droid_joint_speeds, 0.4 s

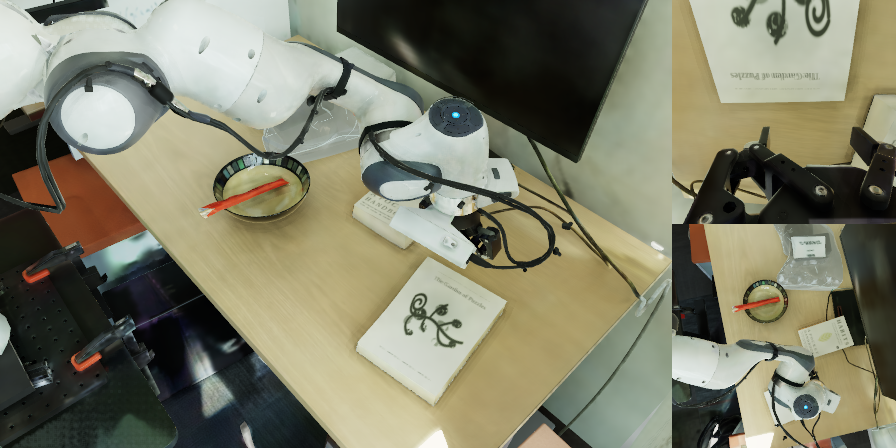R joints -20 63 -10 -67 25 141 -51, 737 -340 88, 25 1 -97, -15 99 -2, 88. Camera 137 -711 861, 44 52 -73, 77 -64 0

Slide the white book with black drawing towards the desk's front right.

[-0.01, 0.09, -0.01, 0.12, -0.01, -0.02, 0.01, 0.00]
